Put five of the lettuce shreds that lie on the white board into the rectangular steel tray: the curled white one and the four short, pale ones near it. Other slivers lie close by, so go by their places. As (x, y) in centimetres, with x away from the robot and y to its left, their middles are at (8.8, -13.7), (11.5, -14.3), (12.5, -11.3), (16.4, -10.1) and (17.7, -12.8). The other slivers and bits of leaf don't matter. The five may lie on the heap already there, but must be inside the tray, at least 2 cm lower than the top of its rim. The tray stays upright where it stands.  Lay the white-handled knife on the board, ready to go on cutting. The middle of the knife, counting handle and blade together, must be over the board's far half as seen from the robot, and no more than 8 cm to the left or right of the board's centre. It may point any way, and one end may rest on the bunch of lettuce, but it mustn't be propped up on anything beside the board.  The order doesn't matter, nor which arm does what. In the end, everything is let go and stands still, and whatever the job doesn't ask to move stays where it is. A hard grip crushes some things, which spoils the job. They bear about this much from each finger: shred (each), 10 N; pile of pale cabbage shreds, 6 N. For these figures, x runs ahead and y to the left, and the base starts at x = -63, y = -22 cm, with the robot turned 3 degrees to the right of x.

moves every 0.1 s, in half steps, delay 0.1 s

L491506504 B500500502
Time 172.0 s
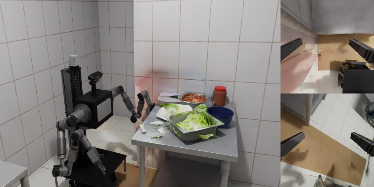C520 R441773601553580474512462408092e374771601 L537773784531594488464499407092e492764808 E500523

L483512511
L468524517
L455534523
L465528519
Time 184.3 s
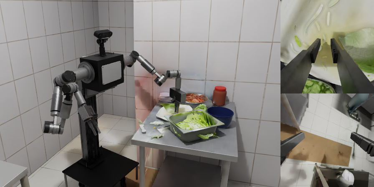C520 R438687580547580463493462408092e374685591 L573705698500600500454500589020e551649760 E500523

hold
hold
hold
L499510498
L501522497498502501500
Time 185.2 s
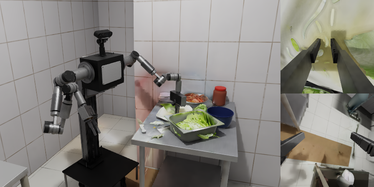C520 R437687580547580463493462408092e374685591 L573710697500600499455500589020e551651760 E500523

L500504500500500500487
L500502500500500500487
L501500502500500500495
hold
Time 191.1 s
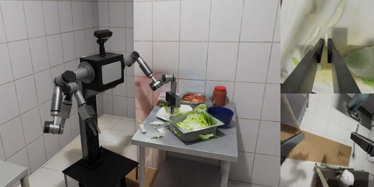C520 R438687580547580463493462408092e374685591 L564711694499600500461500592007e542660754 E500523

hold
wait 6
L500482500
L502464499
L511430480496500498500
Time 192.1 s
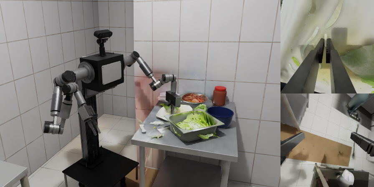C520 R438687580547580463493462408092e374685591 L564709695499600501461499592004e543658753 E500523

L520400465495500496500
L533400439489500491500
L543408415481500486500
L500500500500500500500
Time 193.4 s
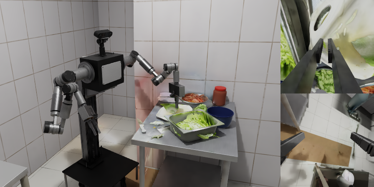C520 R438687580547580463493462408092e374685591 L570688683505600492461509592012e545646745 E500523

L472548555512498507500
L475564549512498507500
L480572538509498506500
L489554522505498504500
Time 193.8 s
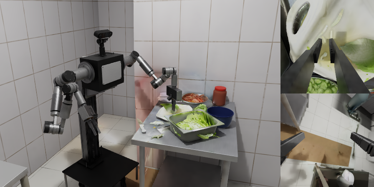C520 R438687580547580463493462408092e374685591 L564701694500600500460500592014e544654751 E500523

L496536508
L500516500
hold
hold
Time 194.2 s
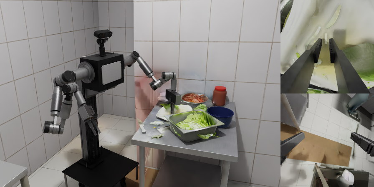C520 R438687580547580463493462408092e374685591 L564706694500600500459500591014e543658753 E500523

hold
L500514500
L500528500498502501500
L501524502
L501514502
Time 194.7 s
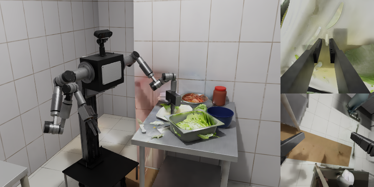C520 R438687580547580463493462408092e374685591 L564710694499600499460500592014e542660754 E500523

L500508500
L498508501
L500504500
hold
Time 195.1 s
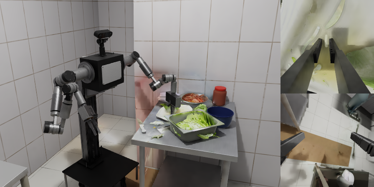C520 R438687580547580463493462408092e374685591 L564711694499600499460500592014e542660754 E500523

hold
hold
L500500500502500499491
L500500500502500499491
hold
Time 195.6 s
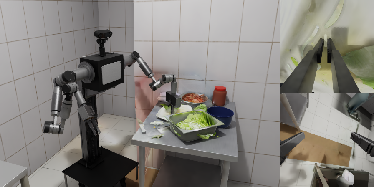C520 R438687580547580463493462408092e374685591 L564711695500600500460500592006e542660754 E500523

hold
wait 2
L499482498500500500508
L501464497
L511430480
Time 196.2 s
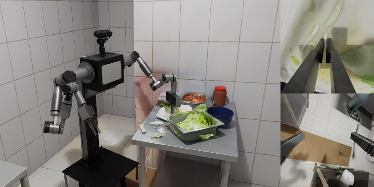C520 R438687580547580463493462408092e374685591 L564709695500600501460499592005e543658753 E500523

L520402465496500498500
L532400437486500490500
L543410415481500486500
L552430399479500483500
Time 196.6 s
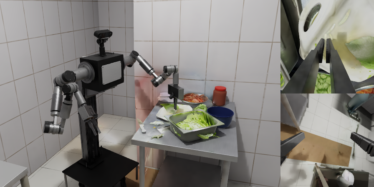C520 R438687580547580463493462408092e374685591 L570691685504600494460507591005e545647746 E500523

L557448391475500481500
L559478387476500482500
L559504385479500483500
L548538404484500487500
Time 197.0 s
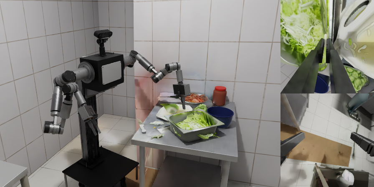C520 R438687580547580463493462408092e374685591 L584683657519595475462531588005e543636737 E500523

L537568426490500492500
L518560459495500496500
L504544488
L501524497
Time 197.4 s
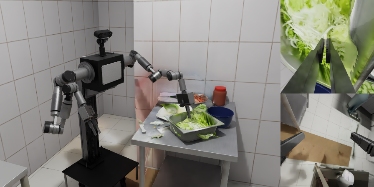C520 R438687580547580463493462408092e374685591 L589694647522593470464536586005e539634732 E500523

L500504500e491506494
hold
hold
hold
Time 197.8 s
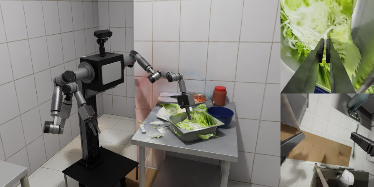C520 R438687580547580463493462408092e374685591 L590695647523593470464537586005e538635731 E500523

hold
L500500500500500500514
L500500500500500500508
L498486501501498502500
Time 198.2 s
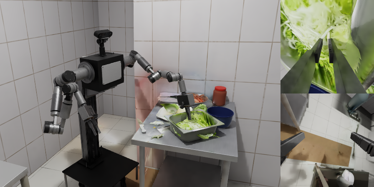C520 R438687580547580463493462408092e374685591 L589696647523593470464537586014e538635731 E500523

L499470503502496503500
L489444527507490507500
L478424546510484510500
L467442576513478515500
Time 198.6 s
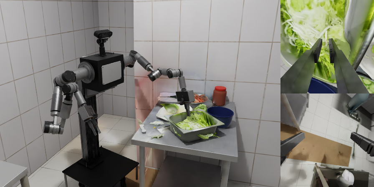C520 R438687580547580463493462408092e374685591 L587687651520595475458531585013e538631730 E500523

L456468603516472520500
L454502609518472519500e505550521
L454528609519472521500e497564521
L455554601516474520500
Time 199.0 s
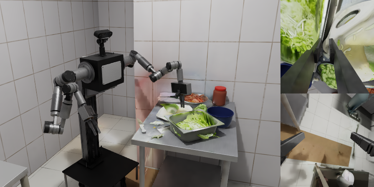C520 R438687580547580463493462408092e374685591 L576683675508599492435511575013e540639736 E500523

L461572592514476517500
L470586569510484510500
L480592545506494505500
L490570524
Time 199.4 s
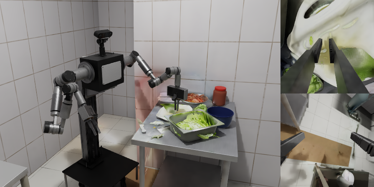C520 R438687580547580463493462408092e374685591 L570700690500600500426500567013e538653742 E500523

L496544508
L498520501
L498504501
hold
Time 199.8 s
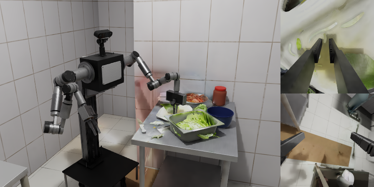C520 R438687580547580463493462408092e374685591 L569706691499600501426499567013e537658744 E500523

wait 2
L503514501
L504528499499498498500
L502524499
L500516500
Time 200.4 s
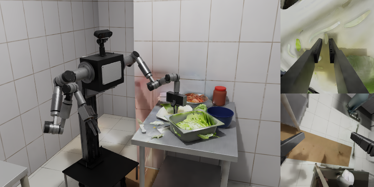C520 R438687580547580463493462408092e374685591 L570709691500600500426500567013e537659745 E500523

L500510500
L500506500
hold
hold
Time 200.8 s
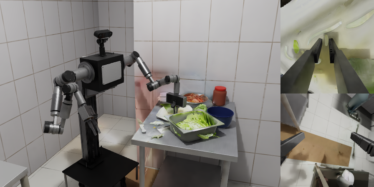C520 R438687580547580463493462408092e374685591 L570711691500600500425500567013e536660745 E500523

L500500500500500500493
L500500500500500500493
hold
hold
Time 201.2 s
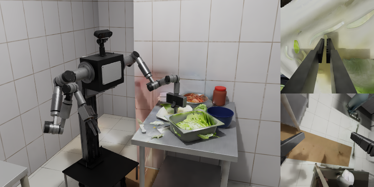C520 R438687580547580463493462408092e374685591 L570711691500600499425500567005e536660745 E500523

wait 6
L500484500
L502468499
L509434484497500499500
L514404471496500498500
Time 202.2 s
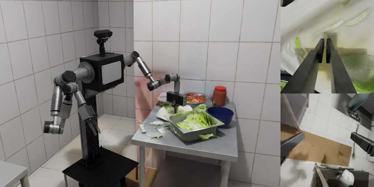C520 R438687580547580463493462408092e374685591 L571704691500600500425500566005e538656743 E500523

L528400445488500489500
L537404424480500485500
L546426408476500483500
L553444396475500481500
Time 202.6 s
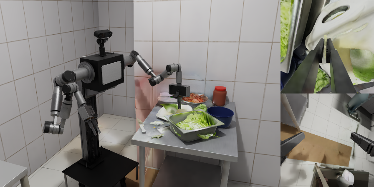C520 R438687580547580463493462408092e374685591 L579685675510599486426517565005e539643737 E500523

L555478392476500483500
L557502388478500481500
L544538412484500487500
L533568434489502491500
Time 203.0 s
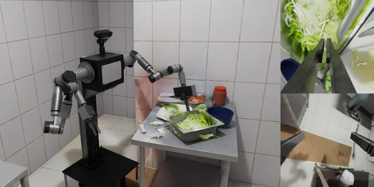C520 R438687580547580463493462408092e374685591 L589685655521594472428534561005e538637732 E500523

L517560464495502496500
L503540491
L501518497
L499504498
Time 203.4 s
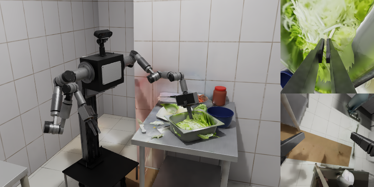C520 R438687580547580463493462408092e374685591 L592695648523592469430538560005e536637730 E500523

hold
hold
hold
L500500500500500500514
L500500500500500500514
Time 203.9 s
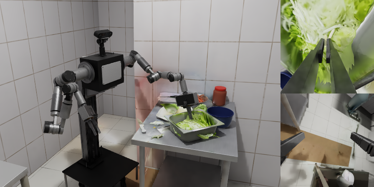C520 R438687580547580463493462408092e374685591 L592695648523592469430538560012e536636730 E500523

L499480503503500501507
L499462506
L494436541510504508500
L489418576519508514500
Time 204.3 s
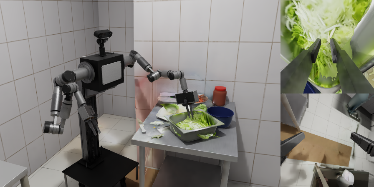C520 R438687580547580463493462408092e374685591 L591690651521594472430535562019e537634730 E500523

L486440604522508514500
L480474627526510516500
L482530626527510518500
L484568615526508516500
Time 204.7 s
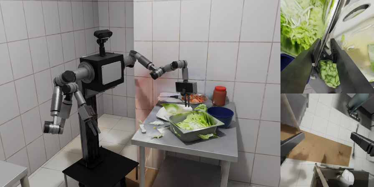C520 R437687580547580463493462408092e374685591 L588681673509599488432515572019e542631735 E500523

L487598579519506514500
L491614547511504509500
L495588525505500504500
L497556507
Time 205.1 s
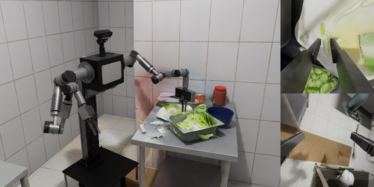C520 R437687580547580463493462408092e374685591 L585701689500600499435500576019e544641741 E500523

L501524502
L500504500
hold
hold
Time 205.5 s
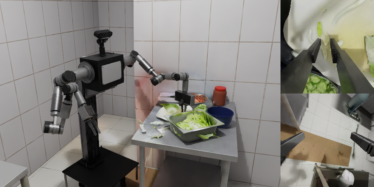C520 R437687580547580463493462408092e374685591 L585706689500600499434500576019e543646743 E500523

L501514504
L500528507502502499500
L499524506
L500516500
L500510500
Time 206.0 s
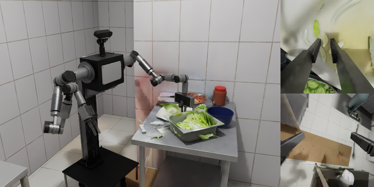C520 R437687580547580463493462408092e374685591 L585710690500600500435500576019e543647743 E500523

L500506500
hold
hold
L500500500500500500489
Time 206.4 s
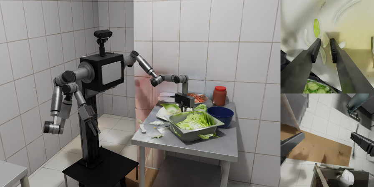C520 R437687580547580463493462408092e374685591 L585711690500600500435500576019e543647743 E500523

L500500500500500500489
L498500501501500502495
hold
hold
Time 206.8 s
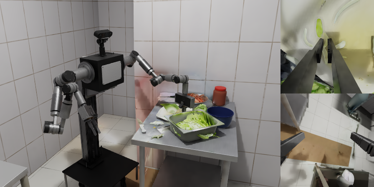C520 R437687580547580463493462408092e374685591 L586711690500600500435500576009e543647743 E500523

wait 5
L502482499
L502462499
L504422485495500496500
L508388473490500492500
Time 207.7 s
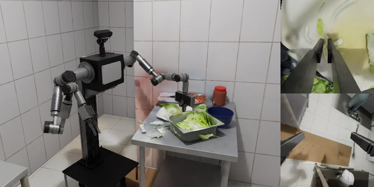C520 R437687580547580463493462408092e374685591 L586706690500600501435500576009e544644742 E500523

L518390442481500484500
L526402414473500478500
L534444390469500475500
L538486375470500474500
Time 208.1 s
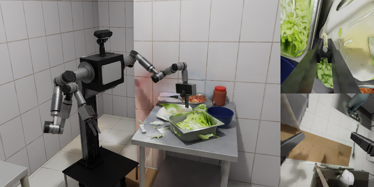C520 R438687580547580463493462408092e374685591 L590684675513598484436521574008e544638739 E500523

L531530386478500481500
L527560401483500485500
L515558444490500492500
L504544478
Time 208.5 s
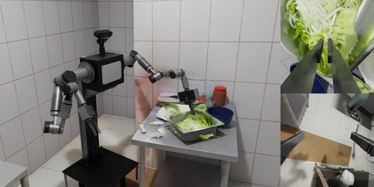C520 R438687580547580463493462408092e374685591 L596693651526591468441541569008e539638734 E500523

L503522493
L500504500
hold
hold
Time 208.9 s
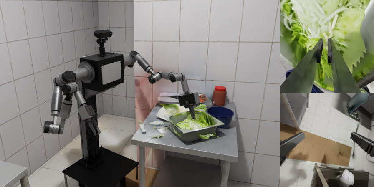C520 R437687580547580463493462408092e374685591 L597696651526591468440541569008e538639733 E500523

hold
hold
L500500500500500500515
L500500500500500500515
L500484500503504501507
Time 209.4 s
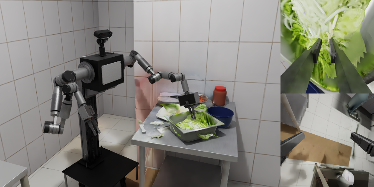C520 R437687580547580463493462408092e374685591 L597696651526591468440541569019e538638733 E500523

L499470503504506502500
L493444525509516503500
L484424547516528506500
L478442581522538507500
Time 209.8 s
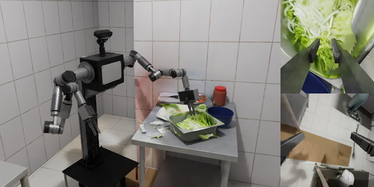C520 R437687580547580463493462408092e374685591 L595685656520594473449534579023e541632734 E500523

L470464605526546509500
L469500614530550511500
L469524614530550511500
L469550604526544509500
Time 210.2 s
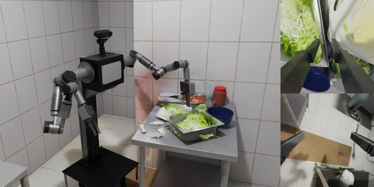C520 R437687579547580463493462408092e374685591 L589682676507599486478515596023e546631740 E500523

L474570596525538507500
L479586572516524506500e495572532
L487592548507512503500e488576532
L493570525
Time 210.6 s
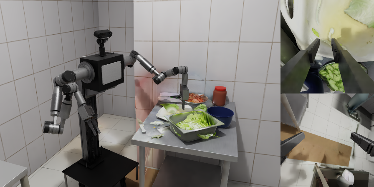C520 R437687579547580463493462408092e374685591 L584700695500600500502500600023e547644748 E500523

L497544509
L499518503
L500504500
hold
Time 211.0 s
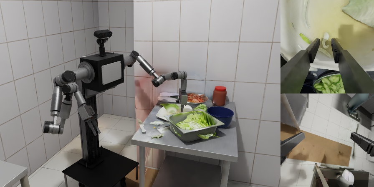C520 R437687579547580463493462408092e374685591 L583706696500600501503499600023e546650750 E500523

hold
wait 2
L503516501500498500500
L507530500
L504524499
